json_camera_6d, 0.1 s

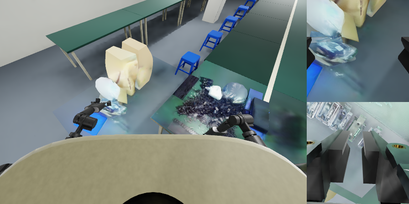R 432 304 855, -5 59 80, 99 12 -2, 12. L -418 -4 893, -3 -28 96, 100 1 3, 78. Base. Camera 935, 0 -54 -84
{"right": {"position": [0.432, 0.304, 0.855], "rotation": [0.108, -0.796, 0.596, 0.993, 0.118, -0.022], "gripper": 0.012}, "left": {"position": [-0.418, -0.004, 0.893], "rotation": [0.013, -0.960, -0.279, 1.000, 0.006, 0.028], "gripper": 0.078}, "base": [0.000, 0.000, 0.000]}

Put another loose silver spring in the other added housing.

{"right": {"position": [0.432, 0.304, 0.855], "rotation": [-0.290, -0.782, 0.551, 0.955, -0.203, 0.215], "gripper": 0.013}, "left": {"position": [-0.418, -0.004, 0.893], "rotation": [0.013, -0.960, -0.280, 1.000, 0.005, 0.028], "gripper": 0.078}, "base": [0.000, 0.000, 0.000]}
